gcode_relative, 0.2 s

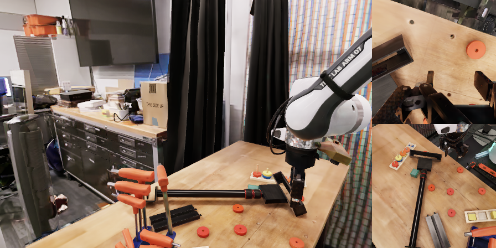R 322 -144 101, -1 2 -100, -34 94 2, 52. Camera 153 463 475, 68 -69 -25, -72 -70 -2

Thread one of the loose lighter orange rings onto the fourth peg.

G91 G1 X-14.3 Y19.5 Z-5.2 A0.0 B0.2 C0.7 S51.3
